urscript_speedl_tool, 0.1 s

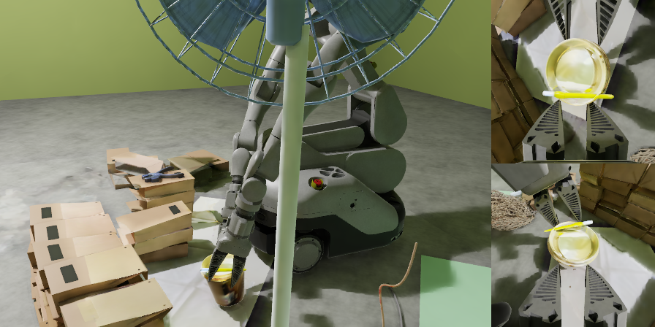R -52 795 1280, -13 83 -54, -97 0 23, 62. L -75 796 1128, -30 96 0, 96 30 -2, 62. Camera 936, 0 34 94, 100 0 0

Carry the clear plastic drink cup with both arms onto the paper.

speedl(in_tool([-0.008, 0.001, 0.015, 0.00, 0.00, 0.00]), a=5) # right
rq_move(123) # right
speedl(in_tool([-0.002, 0.002, 0.016, 0.00, 0.00, 0.00]), a=5) # left
rq_move(122) # left
